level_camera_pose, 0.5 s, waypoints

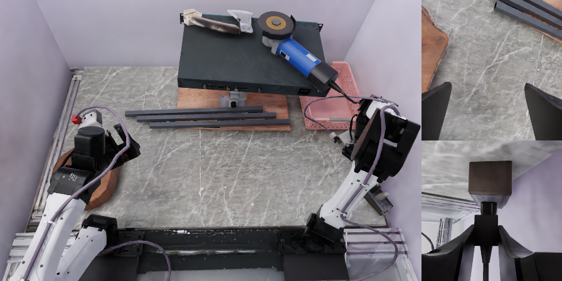R 532 879 415, 21 89 -40, 87 2 50, 26. L -242 766 433, 5 60 80, 89 -39 24, 88. Camera 958, 2 85 52, 100 -2 0
R633720354521589460587502550026 L439692358505560580589461524088

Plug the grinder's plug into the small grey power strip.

R634721353521590461587501550000
